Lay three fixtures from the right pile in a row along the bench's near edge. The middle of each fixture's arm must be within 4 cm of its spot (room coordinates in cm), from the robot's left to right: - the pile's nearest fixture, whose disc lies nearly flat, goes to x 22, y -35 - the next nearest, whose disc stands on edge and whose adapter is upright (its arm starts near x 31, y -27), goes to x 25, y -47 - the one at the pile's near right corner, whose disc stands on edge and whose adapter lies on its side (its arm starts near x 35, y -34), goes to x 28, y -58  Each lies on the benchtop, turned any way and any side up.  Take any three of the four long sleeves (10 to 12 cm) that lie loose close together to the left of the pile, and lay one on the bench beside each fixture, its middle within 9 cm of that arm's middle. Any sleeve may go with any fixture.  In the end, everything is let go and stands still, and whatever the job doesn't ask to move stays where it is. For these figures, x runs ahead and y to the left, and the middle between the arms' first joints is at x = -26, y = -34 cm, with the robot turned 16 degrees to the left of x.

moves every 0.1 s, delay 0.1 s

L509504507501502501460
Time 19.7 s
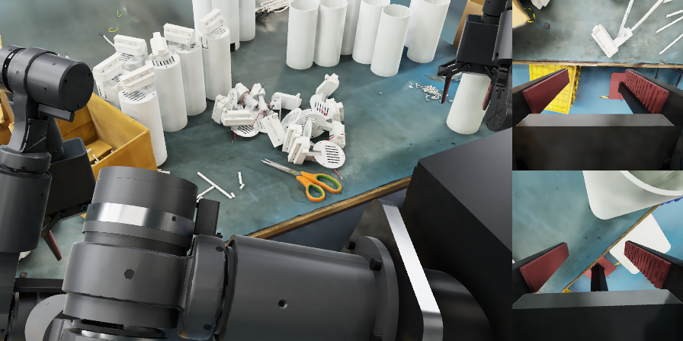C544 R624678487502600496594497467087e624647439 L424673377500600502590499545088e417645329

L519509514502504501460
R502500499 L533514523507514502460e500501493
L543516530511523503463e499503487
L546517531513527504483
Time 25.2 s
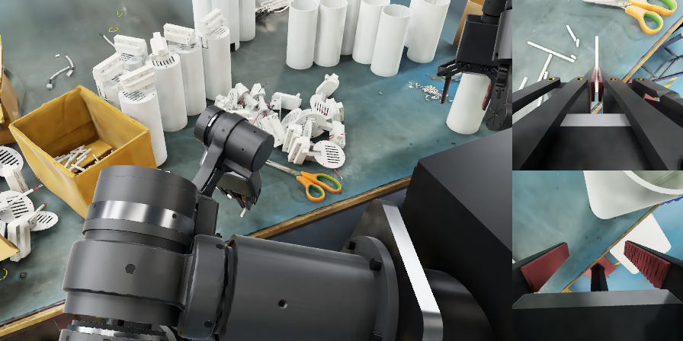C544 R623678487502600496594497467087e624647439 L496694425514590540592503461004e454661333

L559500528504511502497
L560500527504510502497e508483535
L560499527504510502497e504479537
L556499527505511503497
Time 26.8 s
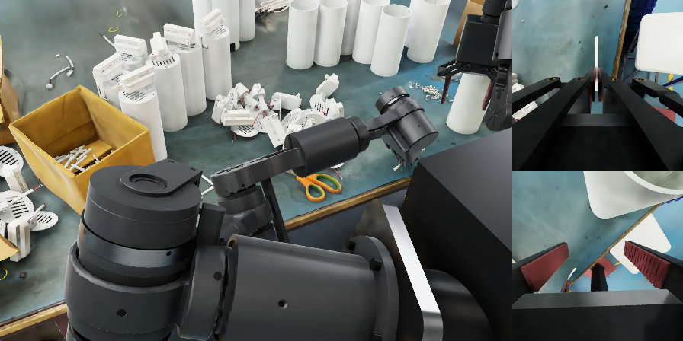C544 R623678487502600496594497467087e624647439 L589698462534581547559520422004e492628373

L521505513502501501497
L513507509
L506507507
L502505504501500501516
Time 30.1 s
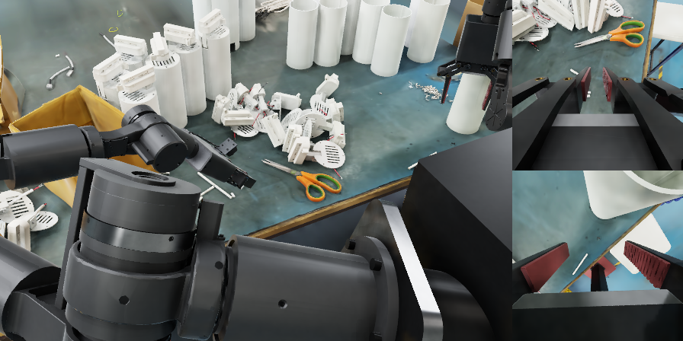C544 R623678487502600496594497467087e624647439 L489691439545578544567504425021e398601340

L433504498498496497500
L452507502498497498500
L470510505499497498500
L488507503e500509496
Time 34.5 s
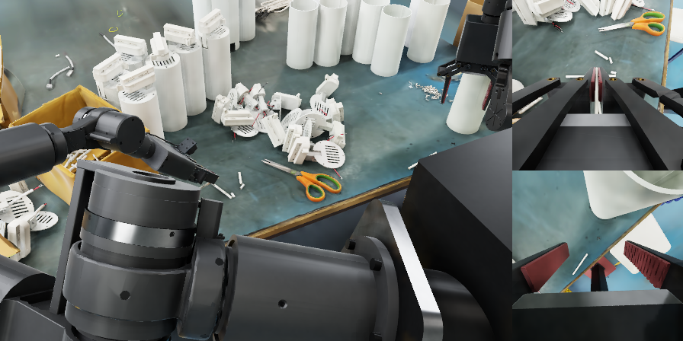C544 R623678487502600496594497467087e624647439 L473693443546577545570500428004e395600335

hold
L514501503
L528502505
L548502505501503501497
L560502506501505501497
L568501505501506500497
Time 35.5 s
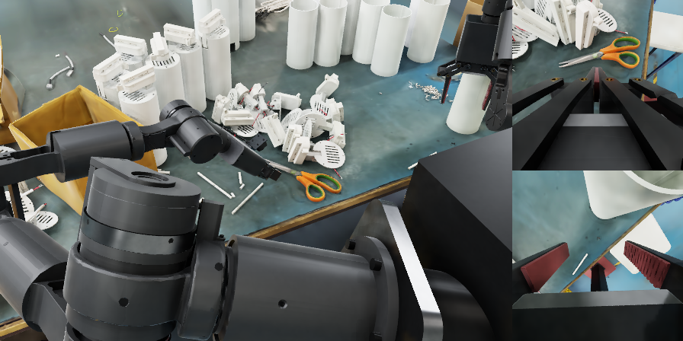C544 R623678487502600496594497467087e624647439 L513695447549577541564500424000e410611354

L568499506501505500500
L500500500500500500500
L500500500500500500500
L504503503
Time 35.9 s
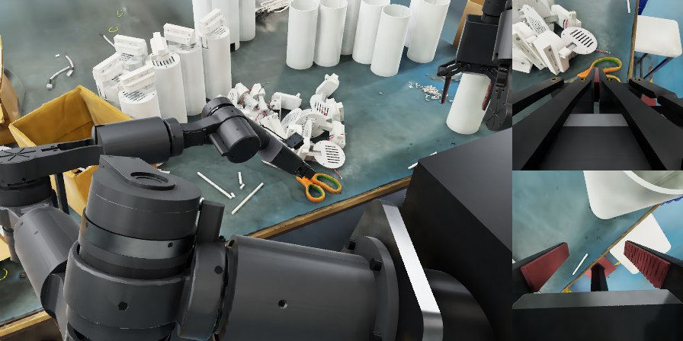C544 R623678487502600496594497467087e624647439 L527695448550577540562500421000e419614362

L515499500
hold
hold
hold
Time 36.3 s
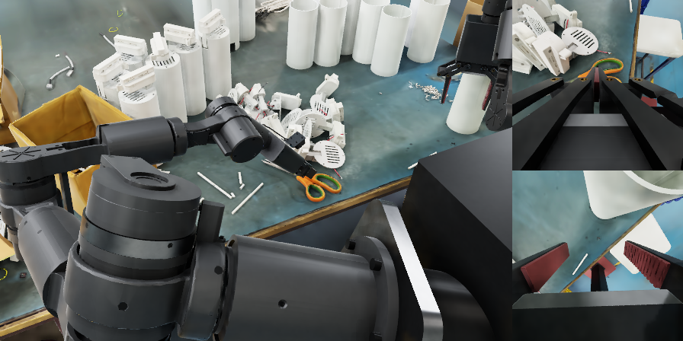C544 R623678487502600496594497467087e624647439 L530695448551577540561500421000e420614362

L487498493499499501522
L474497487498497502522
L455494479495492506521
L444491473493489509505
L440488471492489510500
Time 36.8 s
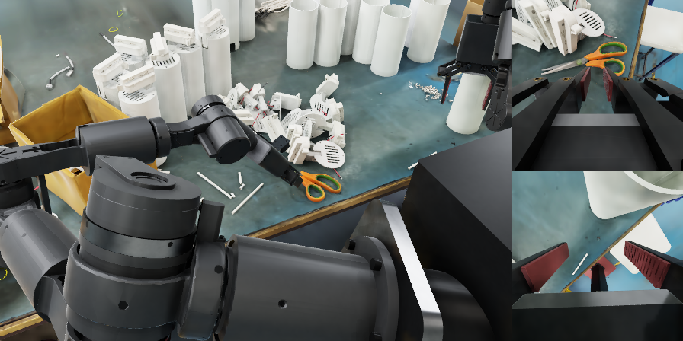C544 R623678487502600496594497467087e624647439 L516694441543582539568499427022e414611358

L440488471492488509500e479489480
L443492474492489508500e481495478
L446497475493491506500
L464506486496495503500
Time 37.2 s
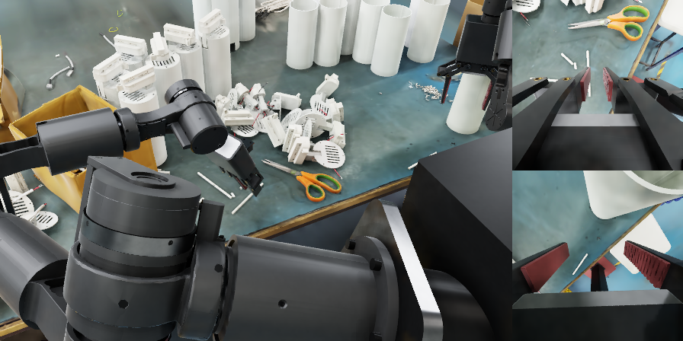C544 R623678487502600496594497467087e624647439 L493690430526590534579501438022e406607351

L481514495
L494511499
L498504499e501506498
Le501505499
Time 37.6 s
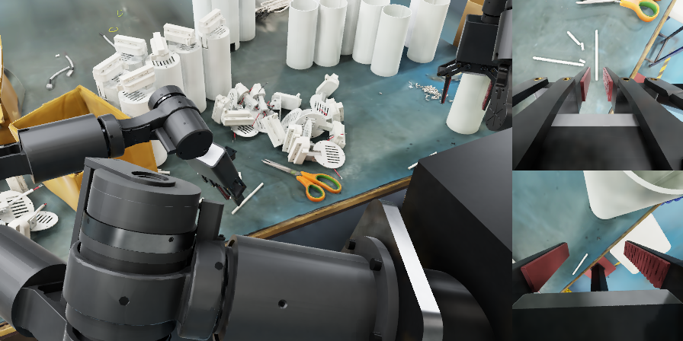C544 R623678487502600496594497467087e624647439 L486693427524591533580500441022e402606346

hold
hold
hold
L502508504
L505515508
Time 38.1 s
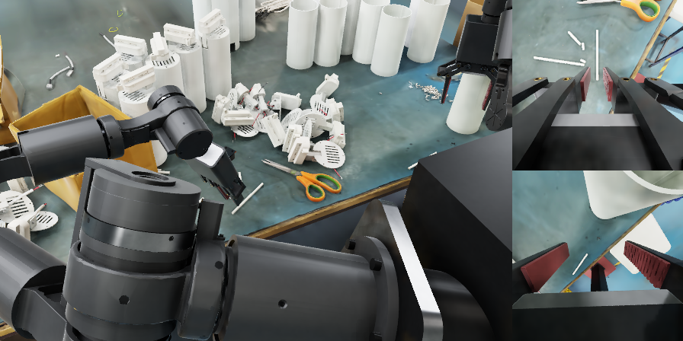C544 R623678487502600496594497467087e624647439 L486694428524591533581500441022e403607346

L507517508
L507515507
L505513506
L504511505e508512504
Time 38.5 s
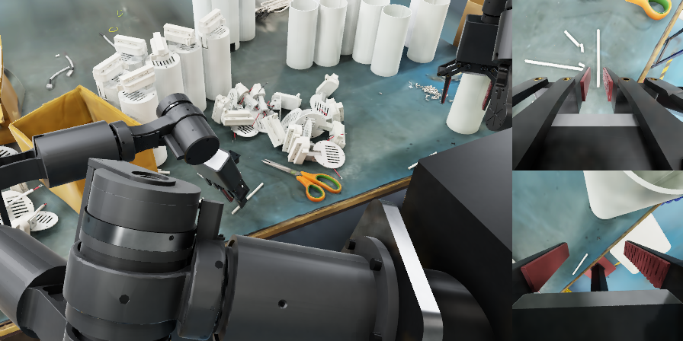C544 R623678487502600496594497467087e624647439 L488699431524591533581500441022e405610348

L503508503e506511502
L502506500
L501503500
hold
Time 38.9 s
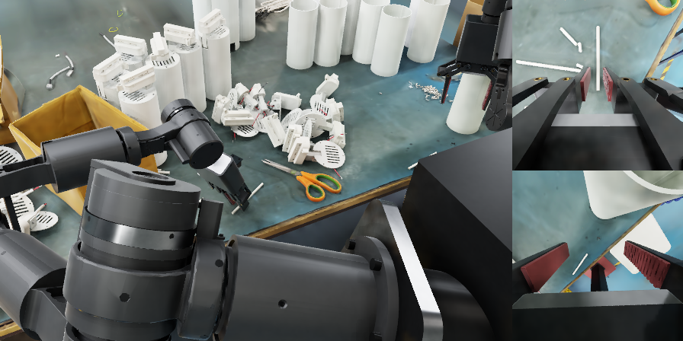C544 R623678487502600496594497467087e624647439 L489703432524591533580500441022e407613349

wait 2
L500501500
hold
L500502500
L500503500
L500500500
L500500500
L500500499
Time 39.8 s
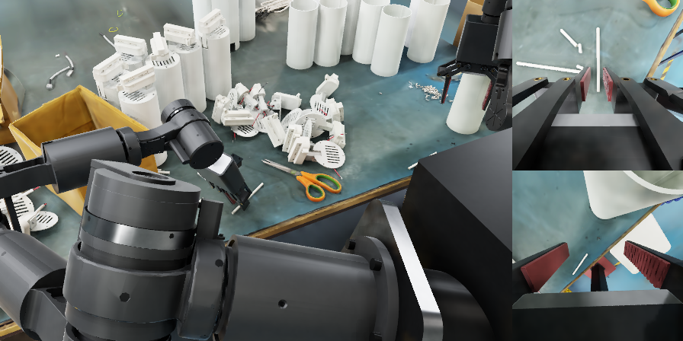C544 R623678487502600496594497467087e624647439 L489703432524591533580501440022e407614349

L499499499
hold
L500500500500500500478
L500500500500500500478
L500500499500500500488
hold
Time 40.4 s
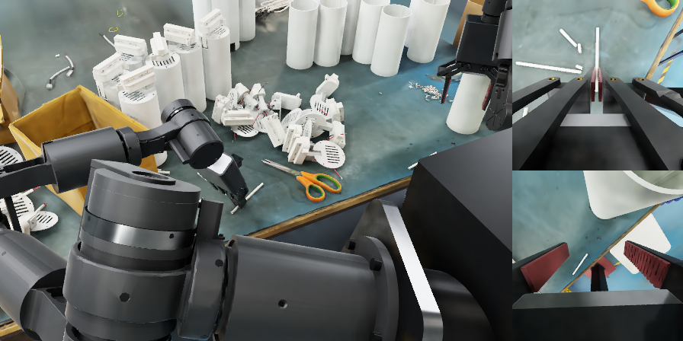C544 R623678487502600496594497467087e624647439 L489703432524591533580500441004e407613349

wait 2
L503491500
L507482500
L509476500
L510473500
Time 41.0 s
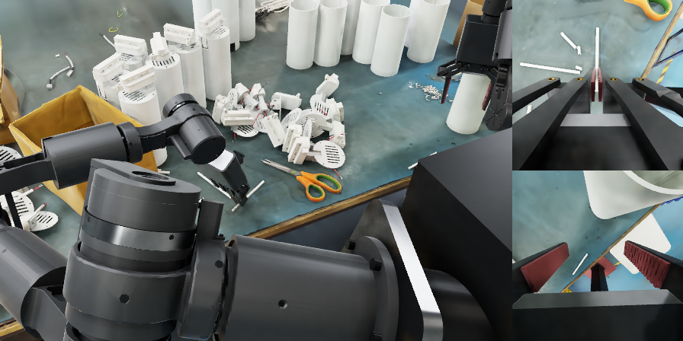C544 R623678487502600496594497467087e624647439 L490699432523592533581500441004e407612350

L506483500
L502494501e502503501
Le501505499
hold
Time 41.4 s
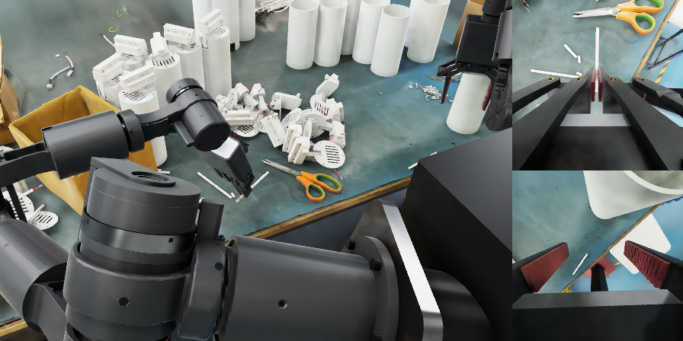C544 R623678487502600496594497467087e624647439 L492693432524591533580500441004e408611352

hold
hold
L515501505
L529503509500502500497
L550503515500507500497
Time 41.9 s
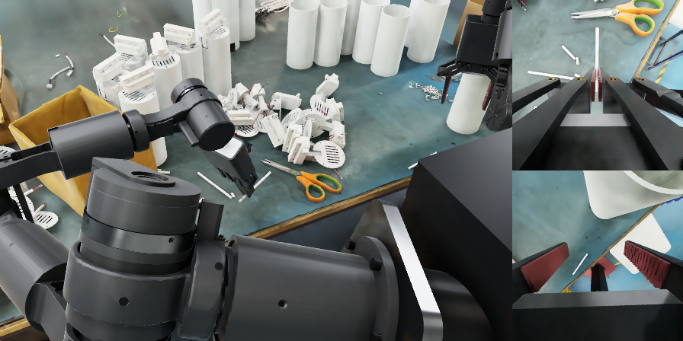C544 R623678487502600496594497467087e624647439 L495693433524591533580500441004e411612354

L561503520500509500497
L568501521500511500497e552511538
L568500521500511500497e555509534
L569500520500511499497
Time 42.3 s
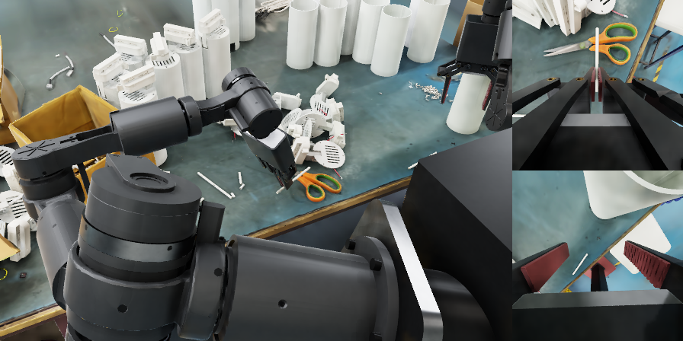C544 R623678487502600496594497467087e624647439 L518695441527592529572501430004e428615368

L569500521500511499497
L568501521500511500497
L568501521500511500497
L564502519500510499497
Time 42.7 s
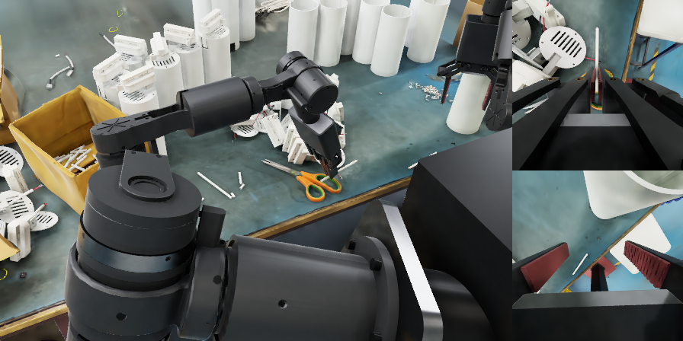C544 R623678487502600496594497467087e624647439 L545695450532592525559501420004e452614379

L560502517499509499497e568494509
L551505514499507500497e564494504
L547506511499505500497
L537508510
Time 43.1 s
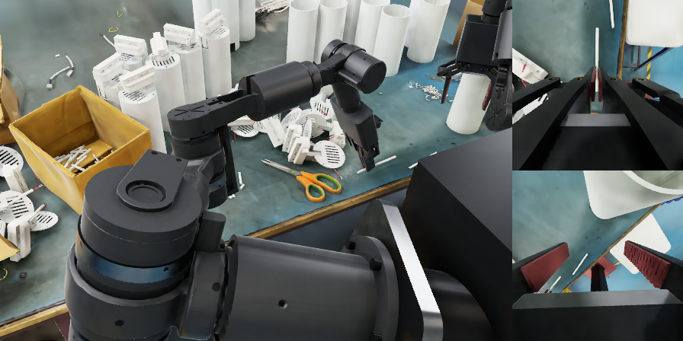C544 R623678487502600496594497467087e624647439 L567697458535592520549501413004e477611383

L530510507
L519512504
L512512500
L505507500500500500515e507499498
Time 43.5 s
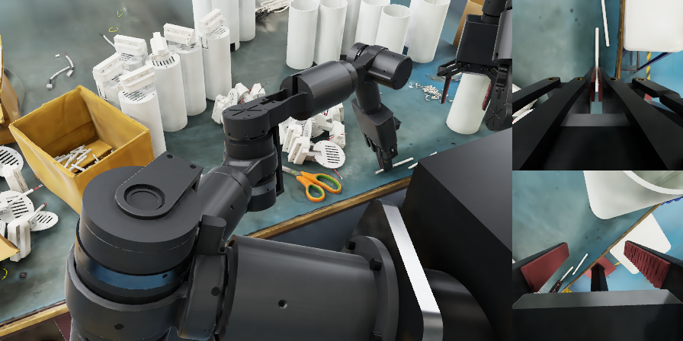C544 R623678487502600496594497467087e624647439 L577701460535592519547500412004e494609381

L501502499500501500515
L499501500500501500514
L499500500500500500505
hold
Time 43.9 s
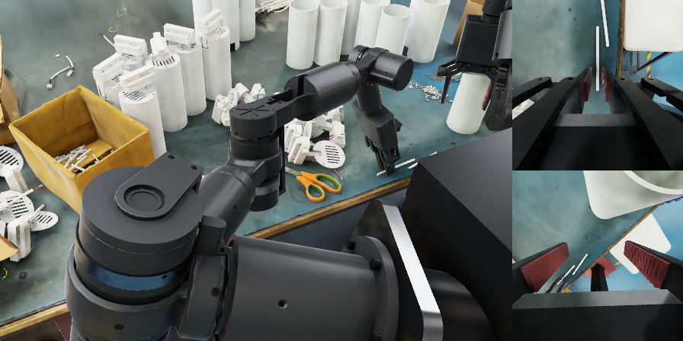C544 R623678487502600496594497467087e624647439 L577702461535592519547501412017e496609380

hold
hold
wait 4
L488493496
L475487492
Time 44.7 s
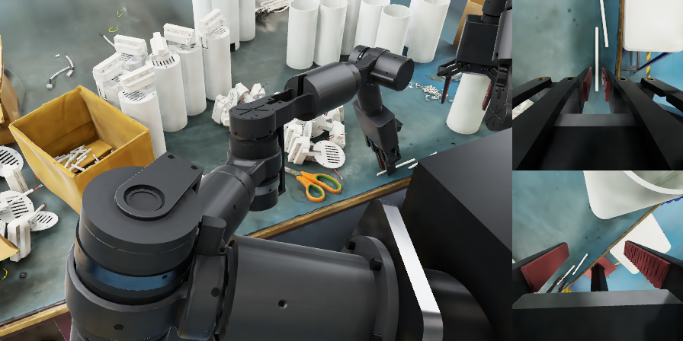C544 R623678487502600496594497467087e624647439 L577701460536591519547500412017e493609381

L452485489500498501505
L438486486499495502505
R487499497500500500471e482495491 L431488485499493503500
R474499493501499500471e472493485 L431489484499492503500
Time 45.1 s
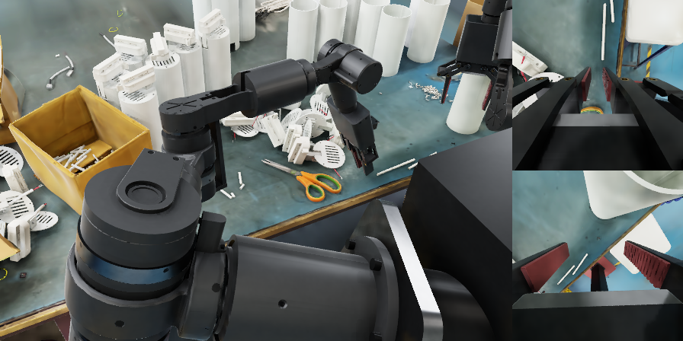C544 R623678487502600496594497467084e622646438 L559696454533592520552500414020e469609384

R454496487503496502477 L431491483498492504500
R443494484504493503500 L431492484498491504500
R438493483505490503506 L432493484498491503500
R438492483506490503500 L432494483498491503500
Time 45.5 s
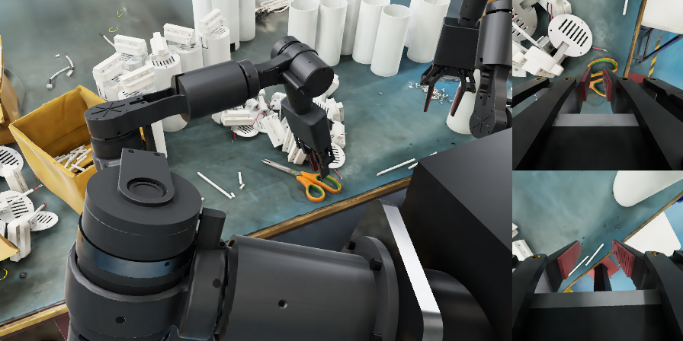C544 R605677482500600500596500473055e611644429 L531692447526594521562500422021e445609379

R438492482507490504500 L431494484497490503500e456506476
R438491482506490504500 L432494484497491503500e459506474
R438492482506490504500e493499484 L433496483497491503500
R438492482506490504500e498500490 L432497482497490503500
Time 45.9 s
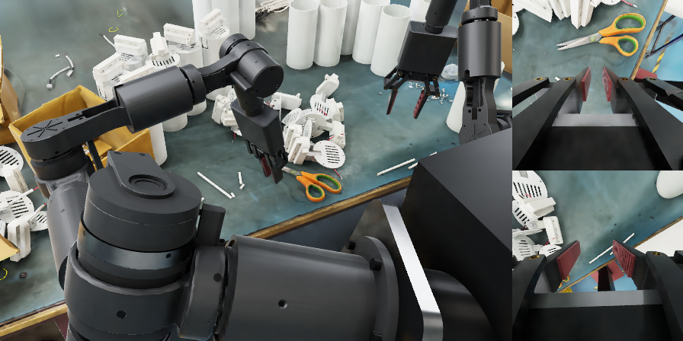C544 R580673475494599509599508486056e602642417 L504690440519596520572500430021e427610370

R440493482506488504500 L431498483497490503500
R440492483506489504500 L432498483497491503500
R438493482505490505500e494495492 L435501484497492502500e469502467
R438494482505490505500e497496498 L438504485498494501500e472504465
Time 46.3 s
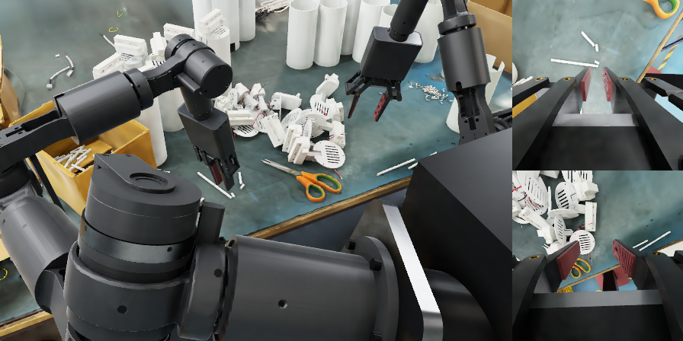C544 R555670468486598516599514500056e599640411 L477689433513598518580500440021e413608359

R443499485505491503500 L454510489499496500500
R446502486503494502500 L469514494
R460508490501496501500e498494505 L486510497
R474512496e505500514 L495503498
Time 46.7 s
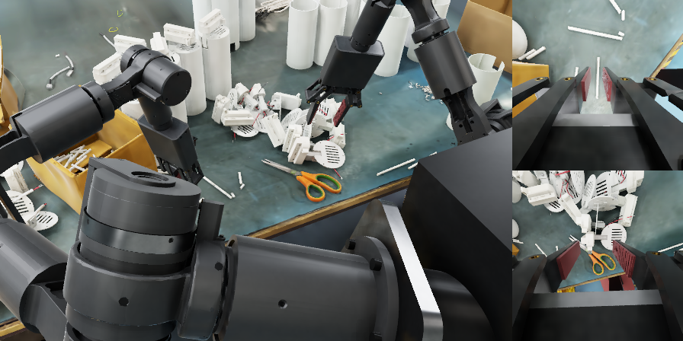C544 R532670462479596519598519510056e597638409 L461693430512598517582500443021e405609349

R489508501
R497503501
hold
hold
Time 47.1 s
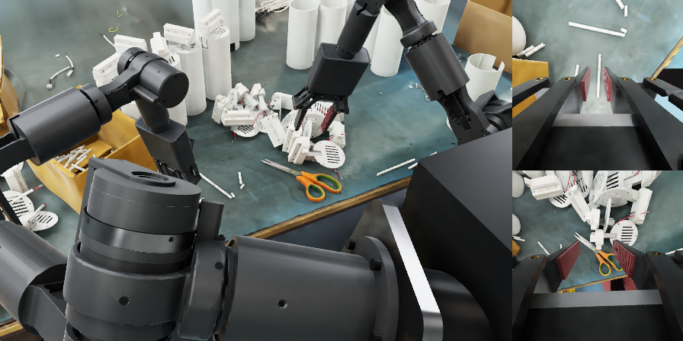C544 R528673462480596519598518512056e598638412 L460693429512598517583500444021e405609348

hold
R497509502
R494518505
R493528506e514510511
R493533507e518512516
R495532508
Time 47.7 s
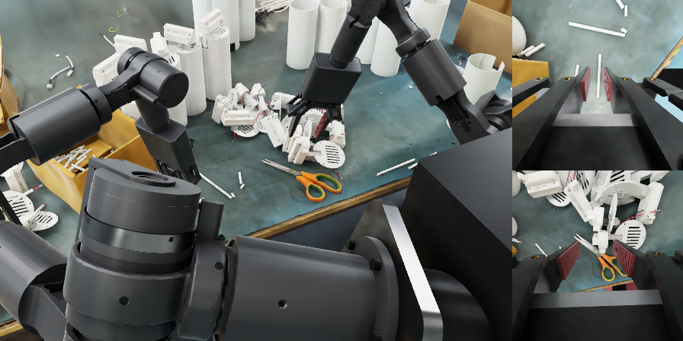C544 R525681463479596519597519511056e600639414 L460693429512598517583500444021e405609348

R496529507
R497522504e513506512
R498516502e514505517
R500508503501499500467
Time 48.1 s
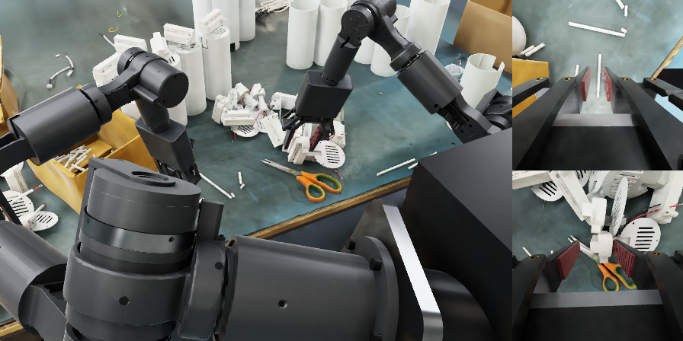C544 R523691465479596519598519511056e604642417 L460693429512598517583500444021e405609348

R500503502501500500467
R500501501500500500475
R500500500500500500493
R500500500500500500492
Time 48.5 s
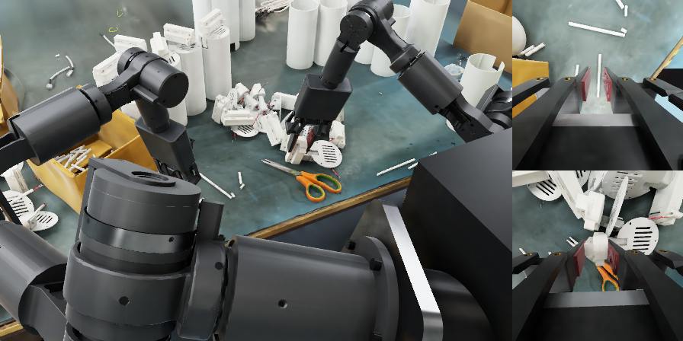C544 R522692466479596520597519512032e606643420 L460693429512598517583500444021e405609348

R500500500500500500492
R502492494
R503483489
R504476487e501495511
R504472488e502493515
